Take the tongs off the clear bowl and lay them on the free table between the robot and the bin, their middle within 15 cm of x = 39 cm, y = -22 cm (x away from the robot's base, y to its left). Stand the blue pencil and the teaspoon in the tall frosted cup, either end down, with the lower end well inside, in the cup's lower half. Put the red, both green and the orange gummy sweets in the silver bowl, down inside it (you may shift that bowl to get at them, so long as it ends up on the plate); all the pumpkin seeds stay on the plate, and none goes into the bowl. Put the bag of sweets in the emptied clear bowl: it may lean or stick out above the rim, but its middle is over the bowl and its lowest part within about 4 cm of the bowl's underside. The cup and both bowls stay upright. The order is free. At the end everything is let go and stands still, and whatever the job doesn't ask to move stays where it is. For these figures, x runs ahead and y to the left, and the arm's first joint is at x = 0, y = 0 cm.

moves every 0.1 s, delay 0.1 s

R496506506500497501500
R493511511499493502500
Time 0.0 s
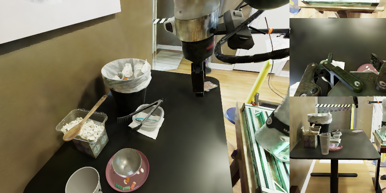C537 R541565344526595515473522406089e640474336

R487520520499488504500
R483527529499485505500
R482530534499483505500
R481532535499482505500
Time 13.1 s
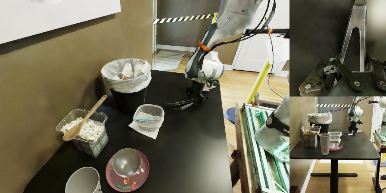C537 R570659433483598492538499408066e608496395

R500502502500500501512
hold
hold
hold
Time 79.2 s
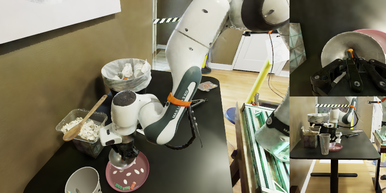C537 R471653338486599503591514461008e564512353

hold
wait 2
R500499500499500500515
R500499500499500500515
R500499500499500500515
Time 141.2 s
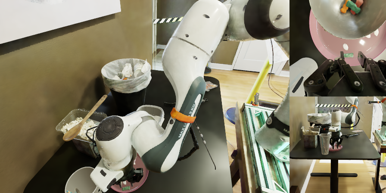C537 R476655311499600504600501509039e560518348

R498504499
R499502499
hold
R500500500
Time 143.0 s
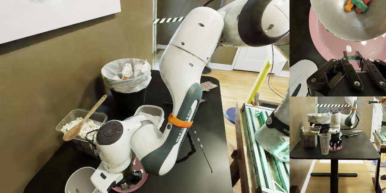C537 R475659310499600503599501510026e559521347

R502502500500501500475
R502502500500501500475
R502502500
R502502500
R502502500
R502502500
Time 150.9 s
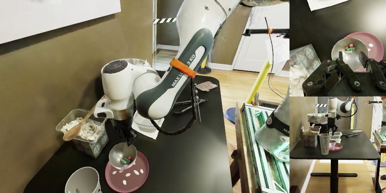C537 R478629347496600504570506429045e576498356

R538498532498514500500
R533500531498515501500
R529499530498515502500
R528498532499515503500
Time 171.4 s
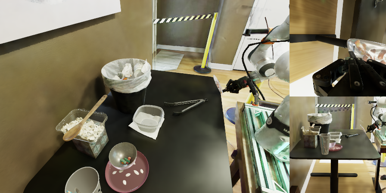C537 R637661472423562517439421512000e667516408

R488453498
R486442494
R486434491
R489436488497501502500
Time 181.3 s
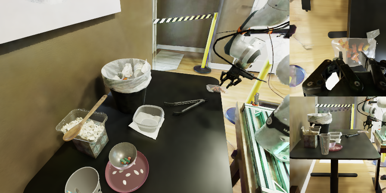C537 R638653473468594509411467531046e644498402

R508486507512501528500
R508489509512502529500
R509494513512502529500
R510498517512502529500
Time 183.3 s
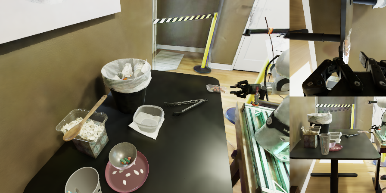C537 R648656468408522532479403509046e692534397

R507498510
R506499509
R504501506
R502503502
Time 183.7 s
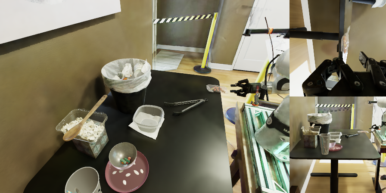C537 R650655471408521533480402506046e692535397

R500503500
R499503499
hold
hold
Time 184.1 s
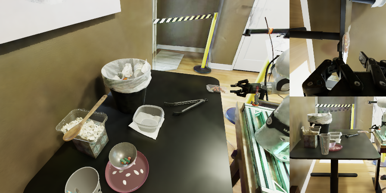C537 R650656471408520533481402507046e692536397

hold
R501498500
R501498500
R501498500
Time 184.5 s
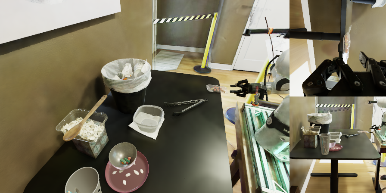C537 R649656471408521532481402508046e692536398

R501498500
R500498500
R500498500
R498501501
R496504501
R493507502
R491509503
R485510506
R481510508
R478510510
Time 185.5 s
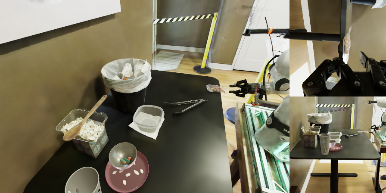C537 R647656471407521531481402508046e691536399

R477509511
R476509511
R476509511
R481509509501502498500
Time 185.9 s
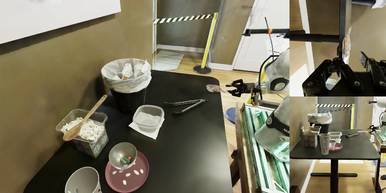C537 R641657473407520530482402508046e689537401

R486509506501502498500
R491508505502503498500
R494508504502503498500
R496508503502503498460
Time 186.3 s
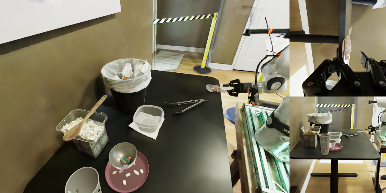C537 R638657475407520530482402508046e687537403

R496507503502503498460
R496507503502503499460
R496507503502503499468
R496506502501502499478
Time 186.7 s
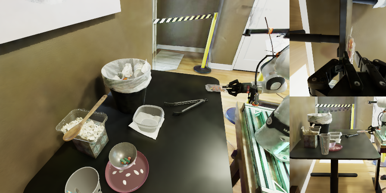C537 R638658475407521530481402508018e687537403

R498504501501502499488
R501505500500502499489
R503506499499501498490
R503506500499501498490
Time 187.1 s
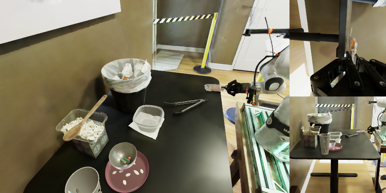C537 R636657476407519532482402506010e688537402

R503506500
R503506500
R503506500
R503506500
R502499500
R502491500
R498483502499500496490
R495475503498500494490
R490467504497500491490
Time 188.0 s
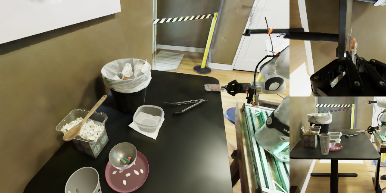C537 R636657476408521533481402507010e688536402

R485461503496499489490
R487466500496498492491
R488472497496498495492
R490477496497498499492
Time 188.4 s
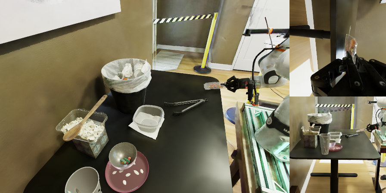C537 R634651478411532533470405509009e684526401

R493481496498498502492
R494483496498499503492
R495483497499499503492
R496483498499499503492
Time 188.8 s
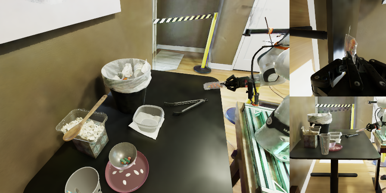C537 R633651477412533533469406511009e682523401

R496484499500498503492
R497489499
R498495499
hold
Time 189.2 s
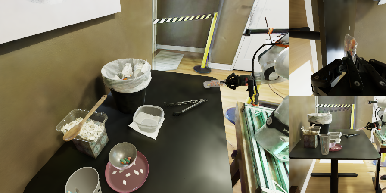C537 R632646477410531532471405510009e681521401

R500502499
R500503500
R501502501
R500502501
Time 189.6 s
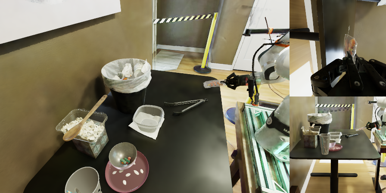C537 R632646477410531531471405511008e680520401

R500502501
R500502501
R500502501
R500502501
R500502501
R494497498500499497492
R488491494499498493492
R479483488499495488492
R472476482498494483492
R468470479498493479492
R467467476497493477492
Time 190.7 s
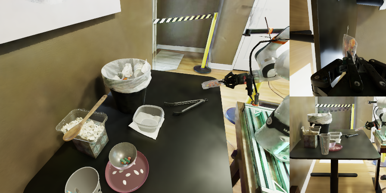C537 R626644475411537527465407510008e676515401

R468466473497493476492
R470466471496493476492
R472468470497494476492
R474470469497494477492
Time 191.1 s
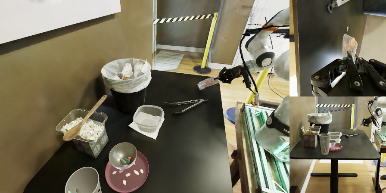C537 R615635470417553518447415507008e662499396

R474471469497494476492
R475473469497494476492
R475474469498493476492
R476475469498493475492
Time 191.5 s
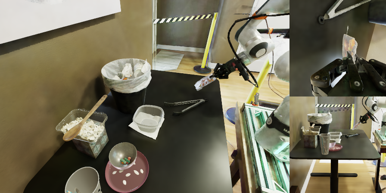C537 R604627463427567511433426506008e648488388

R477476469499493475492
R477477470499493475492
R477478471500492475492
R478478473500492475492
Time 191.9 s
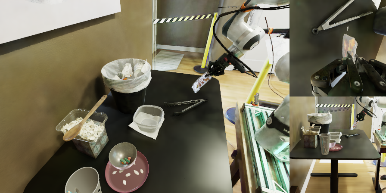C537 R592621455441580502420441502008e636480377

R478480474501493476492
R477481476501493476492
R476482477502493483492
R474482479503492490492
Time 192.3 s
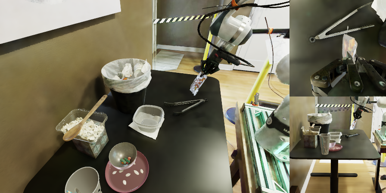C537 R582616447458590494410458495008e628477367

R474484479503491496492
R474485478502490498492
R472486477501490499492
R468486476501490501492
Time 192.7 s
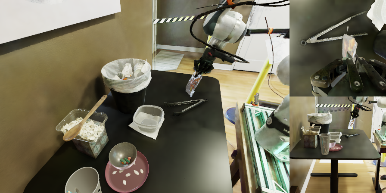C537 R570612439462592490409460485008e624475361

R465486476501490502492
R463486477502490502492
R462487478502489503492
R461487479502489503492
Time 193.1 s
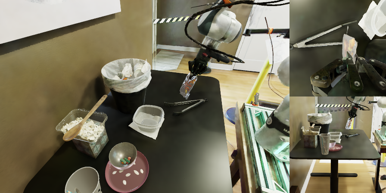C537 R561610432461591486411459479008e622475359

R460488479501489504492
R460489480501489504492
R459490480501489505492
R458492481501489505492
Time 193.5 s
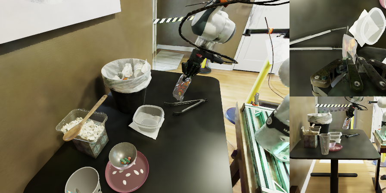C537 R549608424460590481415456470008e621475357

R457495481501489505492
R455497481500489505492
R454498482500489505492
R453498483500489506492
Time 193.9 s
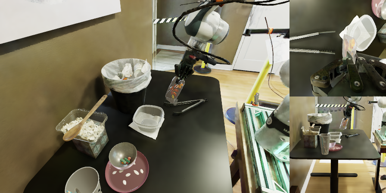C537 R538607416460588476420453462008e619475358

R453498483500489506492
R455499485500490506492
R465499492501493505492
R469500495502493504492
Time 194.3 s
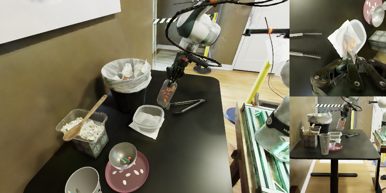C537 R526606408459586469426449455008e617477362

R471500497502494504492
R472500498503494504492
R475500499503494503492
R478501501504495503492
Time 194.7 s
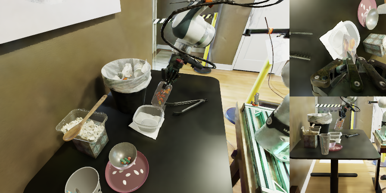C537 R520606404458584466430446453008e616478366

R481501502504496502492
R483501503504496502492
R485500504504496502492
R485500505504496502492
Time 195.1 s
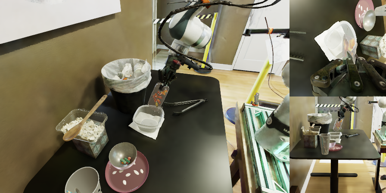C537 R516606402458583464433445451008e615479368

R485500505504496501492
R486500505504497501492
R488500506504498501492
R491500507504499501492
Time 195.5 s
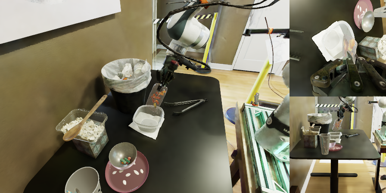C537 R513606400458583462434444449008e614479369

R493500508505499501492
R493500508505499501492
R493500508505499501492
R494500506503499500492
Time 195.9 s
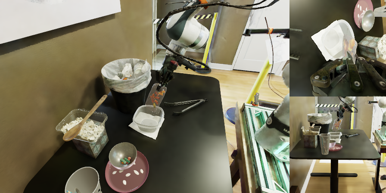C537 R513606401458583463435445448008e614479370

R497500505
R499500504
R500500502
hold
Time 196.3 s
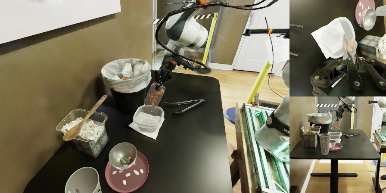C537 R511606402458584465436446446008e614480371

hold
hold
hold
hold
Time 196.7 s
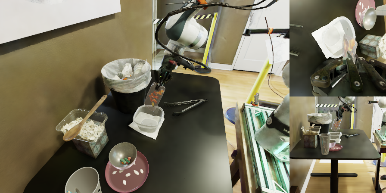C537 R511606403458584465435446447008e614480371

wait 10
R498510497
R495520495
R491532492
R487542490
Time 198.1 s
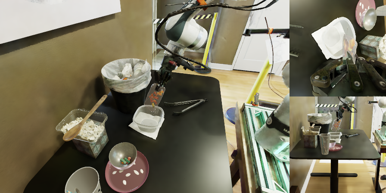C537 R511609402459584464435446447008e613481374

R485546489
R486545490
R488539493
R490533497
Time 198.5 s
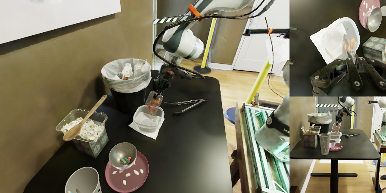C537 R508619398459584464435445447008e610485381

R491526500
R491522502
R492518503
R493517503
